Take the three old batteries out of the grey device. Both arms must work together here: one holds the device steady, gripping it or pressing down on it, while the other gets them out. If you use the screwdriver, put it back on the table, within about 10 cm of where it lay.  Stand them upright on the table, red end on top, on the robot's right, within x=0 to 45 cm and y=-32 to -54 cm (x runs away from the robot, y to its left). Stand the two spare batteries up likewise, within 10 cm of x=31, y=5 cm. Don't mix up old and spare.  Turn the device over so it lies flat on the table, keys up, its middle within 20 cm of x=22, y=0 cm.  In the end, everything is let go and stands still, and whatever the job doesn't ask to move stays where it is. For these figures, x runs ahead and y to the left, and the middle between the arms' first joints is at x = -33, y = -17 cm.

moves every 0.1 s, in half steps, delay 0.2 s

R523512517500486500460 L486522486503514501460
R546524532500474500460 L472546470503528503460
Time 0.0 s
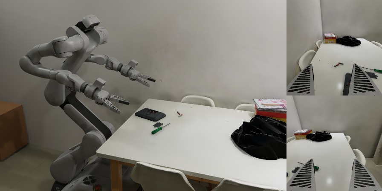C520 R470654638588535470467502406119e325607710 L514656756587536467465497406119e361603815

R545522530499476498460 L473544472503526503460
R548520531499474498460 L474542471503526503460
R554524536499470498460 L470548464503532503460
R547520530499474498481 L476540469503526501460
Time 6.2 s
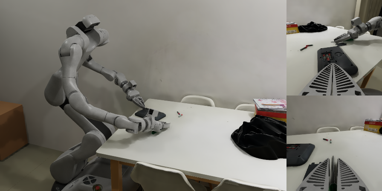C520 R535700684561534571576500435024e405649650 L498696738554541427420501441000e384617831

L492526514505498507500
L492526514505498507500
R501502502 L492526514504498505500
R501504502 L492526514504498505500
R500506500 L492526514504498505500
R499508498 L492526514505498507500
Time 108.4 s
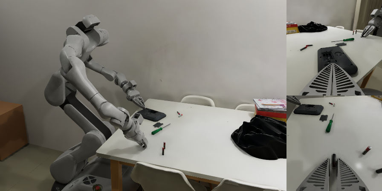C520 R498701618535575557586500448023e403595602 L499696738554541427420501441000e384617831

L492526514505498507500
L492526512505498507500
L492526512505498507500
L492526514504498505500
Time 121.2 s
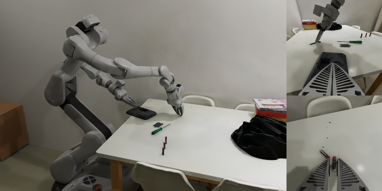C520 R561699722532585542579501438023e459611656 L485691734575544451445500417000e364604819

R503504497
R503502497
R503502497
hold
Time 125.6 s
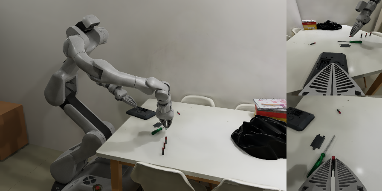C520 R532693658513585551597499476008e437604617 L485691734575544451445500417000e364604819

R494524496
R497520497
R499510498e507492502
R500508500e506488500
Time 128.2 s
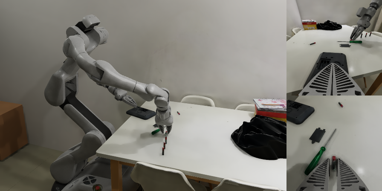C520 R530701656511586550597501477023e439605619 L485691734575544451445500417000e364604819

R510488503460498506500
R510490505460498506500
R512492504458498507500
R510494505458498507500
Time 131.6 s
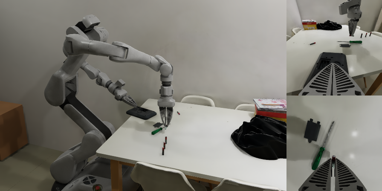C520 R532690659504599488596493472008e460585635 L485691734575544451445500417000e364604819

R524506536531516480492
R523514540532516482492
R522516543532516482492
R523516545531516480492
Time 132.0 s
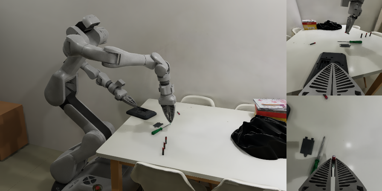C520 R539686665518598507591486461008e453589625 L485691734575544451445500417000e364604819

R523516545531514480492
R521518546534514481492
R523518545534514481492
R523518545532514482492
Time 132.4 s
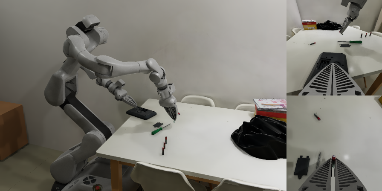C520 R547686676537589527583482447008e442601620 L485691734575544451445500417000e364604819

R524518547531514480492
R525516550533516479492
R522516549534516481493
R524516549534514481493
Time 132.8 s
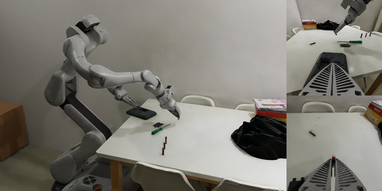C520 R554687685553574541574483435008e433613619 L485691734575544451445500417000e364604819

R527516545531514480493
R527516550533514479493
R528514552533514479493
R526516548532514482493
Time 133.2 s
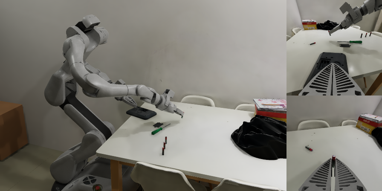C520 R561687695568554550565489425008e425624624 L485691734575544451445500417000e364604819

R522514543528512483493e481562569
R516512532521510488493e486550561
R503526526513506495493
R502528516508502497493
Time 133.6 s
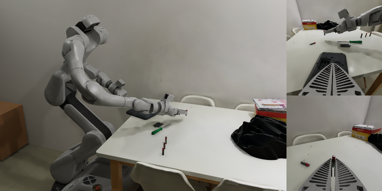C520 R567688703578534552556496418008e421635634 L485691734575544451445500417000e364604819

R505524509505502496493
R503520508
R498518507
R495516504
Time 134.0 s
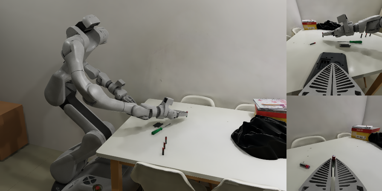C520 R568692705581528552554499416008e421640640 L485691734575544451445500417000e364604819

R495518504
R497518503
R497514503
R495510504
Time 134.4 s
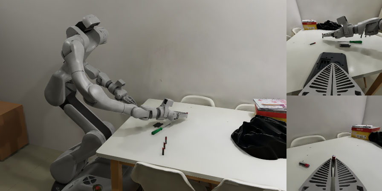C520 R568694706581528552554499416008e421640642 L485691734575544451445500417000e364604819

R495510504
R494512502
R494512502
R494512502
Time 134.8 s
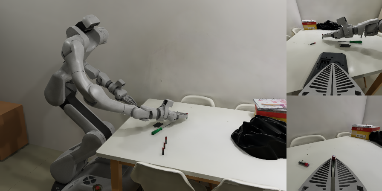C520 R569695706581528552554499416008e421641643 L485691734575544451445500417000e364604819

R495508504
R495508504
R495506504
R497506503
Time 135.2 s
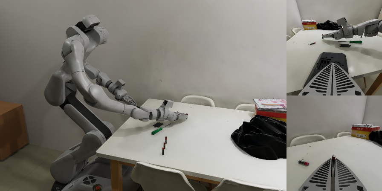C520 R568695706581528552554499416008e421641643 L485691734575544451445500417000e364604819

R498506501
R498504501
hold
hold
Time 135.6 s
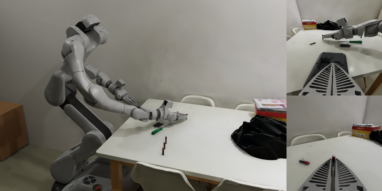C520 R568696706581528552554499416008e421641644 L485691734575544451445500417000e364604819

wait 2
R500500500502500499531 L498476501498498501540
R500500500502500499531 L496450501494498502540
R502500499500500500524 L489450506479494508536
R502498499500500500505 L483464511468492512513
R490490491 L480476514464492513506
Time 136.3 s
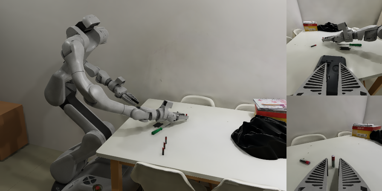C520 R568696706581528552555500416034e421641644 L485686734575544451446498416035e363601819

R479482484 L478486517464492513500
R472476476 L477496517464492513500
R469470475 L477502517464492513500
R473464491494494507500 L475510518464492513500
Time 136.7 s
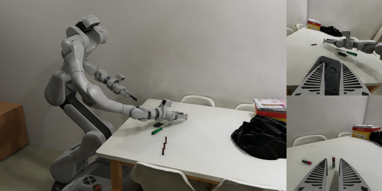C520 R565694705580527553555499417038e419640640 L481680737575537444453469417046e362595821

R476462509487488511500 L475514518464492513500
R491472529482480515500 L477516517464490513500
R499490543479476518500 L479516518464490513500
R506492551479474518500 L479516518464492511500
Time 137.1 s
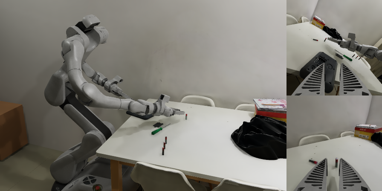C520 R560688706575535556560498420038e417635632 L476681740575529440462444426047e362595822

R508488557478474517500 L479516518464492511500
R511492553479474518500e589462533 L481518518464492513500
R511492553477474519500e593458544 L480522514462492514500
R509494554479474518500 L481526513462492514500
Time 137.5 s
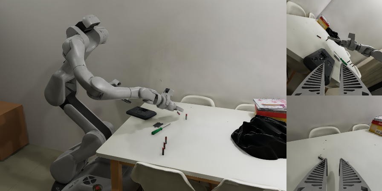C520 R559689716558553561574497433038e431628633 L472684744577520439473424441047e364599822

R510494556478474517500 L484528510464492513500
R512504549480478516500 L489530504464492513500
R512514545483480513500 L492532503464492513500
R510512526489488506500 L498522501477494508500
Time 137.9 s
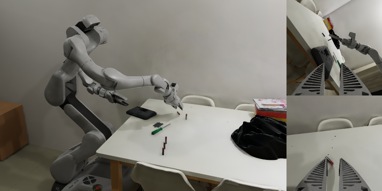C520 R559690726539569561585499447038e448620643 L468689747579512440484409462047e366604821

R507512514 L501522497479496506500
R503522503 L503524497475494507500
R498530501 L503526497477494508500
R497522503 L503516497487498505500
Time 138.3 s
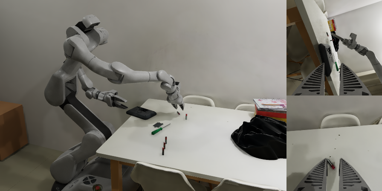C520 R560693730532574559588499453038e455615652 L467694748581506442492403479047e369611819

R497510503 L503512497488498502500
R498504501 L504512499486496503500
L501514497487496505500
L501512497489498504500
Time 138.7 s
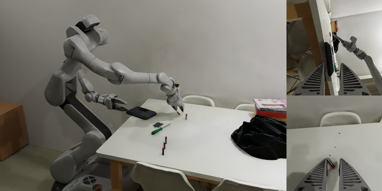C520 R560696730532574559588499453038e455616654 L467697747582503443496401489047e371616818

L502510499491498503500
L504508499490498502500
L503508497490498502500
L503506497492498503500
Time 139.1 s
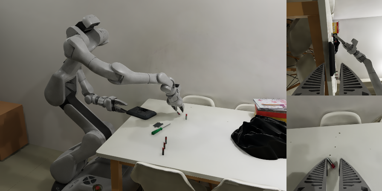C520 R560696730532574559588499453038e455616654 L467700747583501445499400496047e373619817

hold
Le508504505
Le508504505
hold
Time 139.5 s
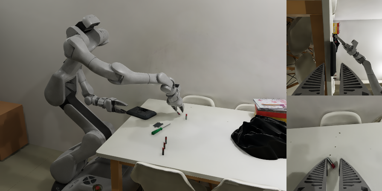C520 R560697730532575559589499453038e455616654 L467701747584500445500400499047e374620816

L501502502
L501502502
hold
hold
hold
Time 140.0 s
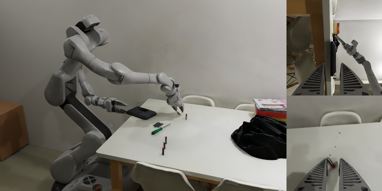C520 R560697730532575559589499454038e455616654 L467700747584500445500400500047e374621817

hold
R497506503
R493510505
R493510505
R499510503
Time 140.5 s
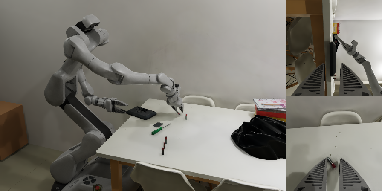C520 R560697730531575559589499454038e455617654 L467701747584500445500400500047e375621817

R500510500
R502508499
R502506499
R502506499
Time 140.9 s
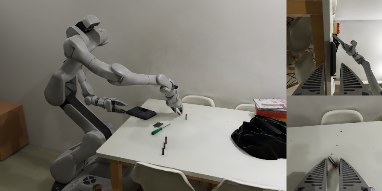C520 R559699731531575559589499454038e454618654 L467701747584500446500400500047e375621817

R502504499
R502504499
hold
hold
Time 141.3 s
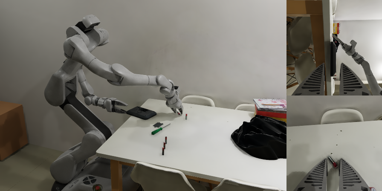C520 R559700731531575559589499454038e454618655 L467701747584500446500400500047e375621817

hold
hold
R500500500500500500462
R500500500500500500462
R500500500500500500482
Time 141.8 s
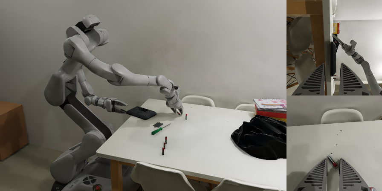C520 R559701731531575559589499454028e454618655 L467701747584500446500400500047e375621817

R500500500500500500492
R500500500500500500492
R500500500500500500492
hold
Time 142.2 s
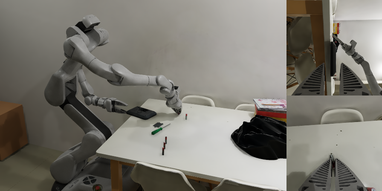C520 R559700731531574559589499454009e454618655 L467701747584500446500400500047e375621817

hold
R500484500496496500492
R500466500492492496492
R503448501483484489492
R505446496475478486492
R508454497473474484492
R513464500473474484492
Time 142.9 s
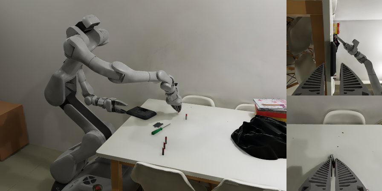C520 R558695731530578555592492461009e456614653 L467701747584500446500400500047e375621817

R512474504473474484492
R513476506475474484492
R512482504475474484492
R512484504473474484492
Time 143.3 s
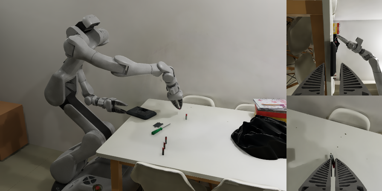C520 R560691730529585544595477481009e461606654 L467701747584500446500400500047e375621817

R513484506473474484492
R515484505475474484492
R512488504475474486492
R511490502474474486492
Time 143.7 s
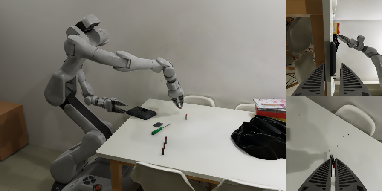C520 R561690729531589532594465504009e464601657 L467701747584500446500400500047e375621817

R512490504473474484492
R512490504473474484492e508488521
R511492507474472486492e505490519
R505498509474472486492
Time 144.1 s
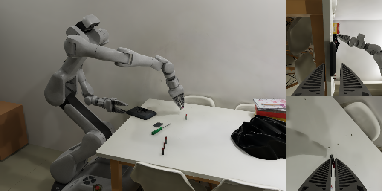C520 R564689728536591521587459528009e466597661 L467701747584500446500400500047e375621817

R510496505475474486492
R511492507475474486492
R511492507473474484492
R509494507473474484492
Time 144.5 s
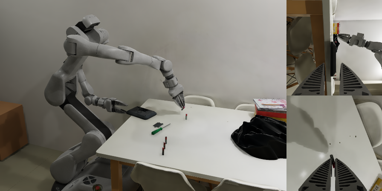C520 R565690728542590511576459551009e467595665 L467701747584500446500400500047e375621817

R507496508474474486492
R509496507474472486492
R509494507474472486492e499502509
R509494507475474486492e498506507
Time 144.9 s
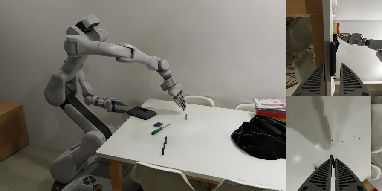C520 R568690728550587501561464571009e467593668 L467701747584500446500400500047e375621817

R500506506476476487492
R502506506474474486492
R507498508474472486492
R510496509474472486492
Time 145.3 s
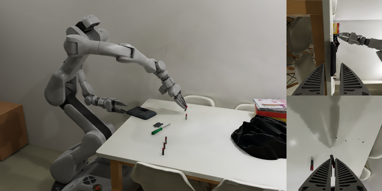C520 R570690727559581495543474586009e467593669 L467701747584500446500400500047e375621817

R510496509474474486492e498512505
R508496510475474486492e494518502
R500510504474476488492
R502508499474476488492
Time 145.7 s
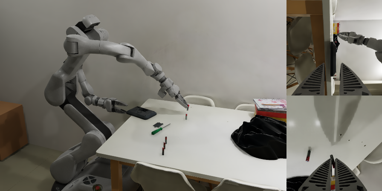C520 R573689728569572492523488596009e467593671 L467701747584500446500400500047e375621817

R501502508485484493492
R500498506495494498492e499508496
R500496506e498510494
R497504497
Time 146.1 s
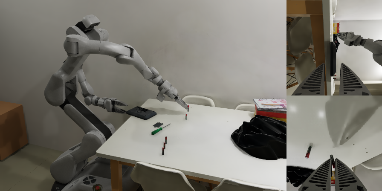C520 R573690728574566492511501599009e467594672 L467701747584500446500400500047e375621817

hold
hold
hold
R501508502517500500492
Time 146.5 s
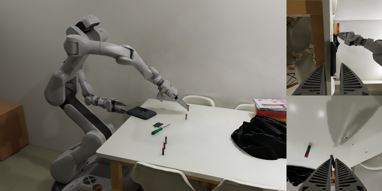C520 R573690728574566492510501599009e467595670 L467701747584500446500400500047e375621817

R500518504533500496492
R499516496525500497492
R496516495519502499492
R501512504518500498492e484534468
R499516503518500498492e482536468
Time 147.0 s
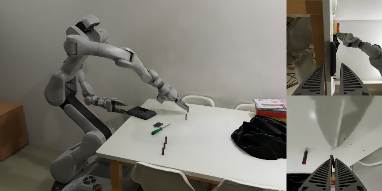C520 R573692728575566501510487599009e466597664 L467701747584500446500400500047e375621817

R494524496511500500492
R496516500
R499510503
R502508499
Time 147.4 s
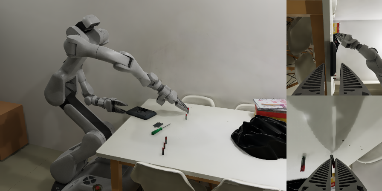C520 R573695729576565508510476597009e463602659 L467701747584500446500400500047e375621817

R501506502
R501504502
R501504504
hold
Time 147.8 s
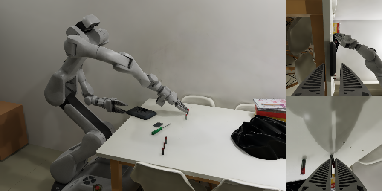C520 R573696728576565508510476597009e463603659 L467701747584500446500400500047e375621817

hold
hold
hold
R499502503500500500516
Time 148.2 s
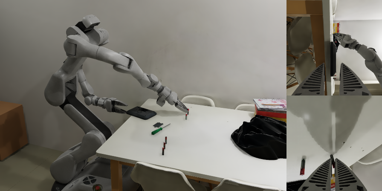C520 R573697729576565508510476597009e463604659 L467701747584500446500400500047e375621817

R498502501500500500516
R498502501500500500514
hold
hold
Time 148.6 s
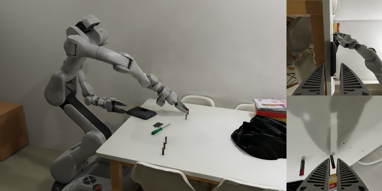C520 R573697729576565508510476597022e463604659 L467701747584500446500400500047e375621817

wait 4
R491488499
R482478498
R481464494
R481456494
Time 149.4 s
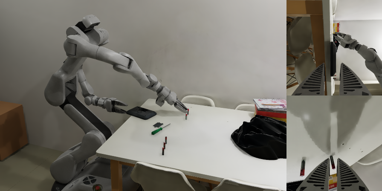C520 R571696729576565508510476597022e463603658 L467701747584500446500400500047e375621817

R478442491 L509500495
R476432487 L519500487
R470448466 L522498485
R466466449 L520496486
